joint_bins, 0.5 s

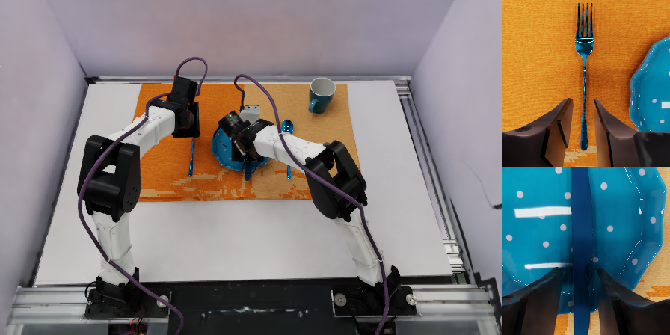R joints 42 133 105 -36 24 38, 424 7 34, 56 -3 -83, -4 -100 1, 34. L joints -17 118 89 -27 -10 -14, 479 182 79, 57 1 -82, 0 -100 -1, 21. Camera -168 11 964, 51 -1 -86, -1 -100 1

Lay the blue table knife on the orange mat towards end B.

129 129 129 127 129 130 0 128 128 128 128 128 128 64
